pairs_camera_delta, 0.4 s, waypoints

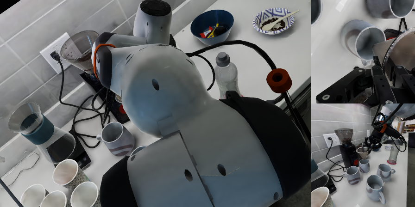R -42 -39 936, -12 50 86, -97 -25 0, 15. Camera 846, -31 -59 -75

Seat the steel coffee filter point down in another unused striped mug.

position x=+2 y=-3 z=-8 rotation rx=-0.1 ry=+1.4 rz=+0.4 grip=-15
